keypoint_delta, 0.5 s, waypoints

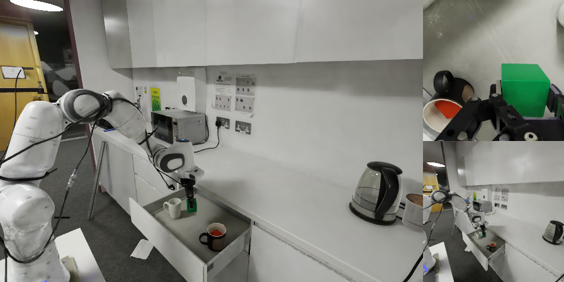R -97 623 905, 9 100 1, -21 1 98, 51. Camera 578, 0 30 95, 100 -1 0

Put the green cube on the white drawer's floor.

R491573497491501539510500461
